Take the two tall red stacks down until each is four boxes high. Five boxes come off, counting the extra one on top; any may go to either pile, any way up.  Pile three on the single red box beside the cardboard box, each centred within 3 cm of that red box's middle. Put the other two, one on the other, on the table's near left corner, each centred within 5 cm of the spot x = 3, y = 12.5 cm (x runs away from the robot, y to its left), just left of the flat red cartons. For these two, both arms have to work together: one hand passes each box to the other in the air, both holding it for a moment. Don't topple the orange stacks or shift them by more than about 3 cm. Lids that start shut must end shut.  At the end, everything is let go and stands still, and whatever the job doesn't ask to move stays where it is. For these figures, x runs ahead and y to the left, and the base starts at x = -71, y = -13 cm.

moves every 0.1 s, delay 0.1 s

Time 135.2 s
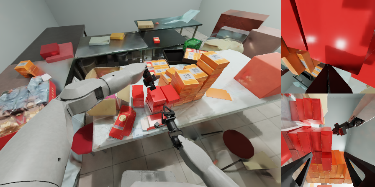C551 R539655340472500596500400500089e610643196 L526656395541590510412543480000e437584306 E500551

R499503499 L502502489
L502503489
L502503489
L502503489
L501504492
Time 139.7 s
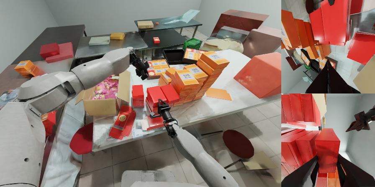C551 R532649354472502596500400502041e604647209 L515623390556582509419557485000e415573301 E500551

L500498500
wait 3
R497498495500495500490 L489499490501501496514
R494497490500490500490 L478499480501501493510
R493497486500487500490 L466502475501500493507
R497499490500492500490 L467510485
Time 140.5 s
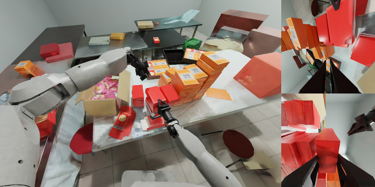C551 R530648352464501593500400501041e607646209 L514619386563577510424564488010e409574298 E500551

R495500490499492500490 L472509483500500496509
R492501488499489500490 L478503477500502493509
R490499486499487500490 L474502471500502492506
R496500490499492500490 L475506482500500496500
R496499492500492500490 L473507483500499496510
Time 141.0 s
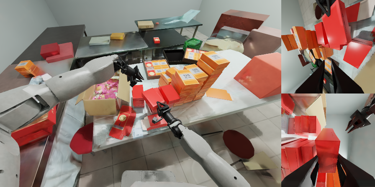C551 R527648347449502586500400502041e614643209 L501621376570571510430571489018e394576287 E500551

R493497491500490501490 L475503478501501494510
R490497489500487500490 L473502471500502492506
R495498493499492500490 L475507481499500497500
R495499493499492500490 L473507483500499497510e479494477
R492498492500490500490 L475503477501501494510e477493473
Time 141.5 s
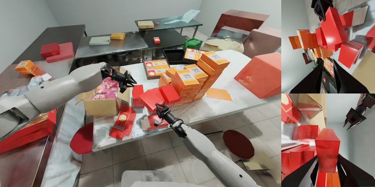C551 R525648343436502577499400502041e620640211 L489622367577563511438578490030e383577274 E500551

R489498490500487500490 L473501472501502492506
R494498494499492501490 L475502484500500496500
R495499495499493500490 L474507482499499496510
R491499493500490500490 L476503476500501494510
R488498491500487501490 L474504470500502493506
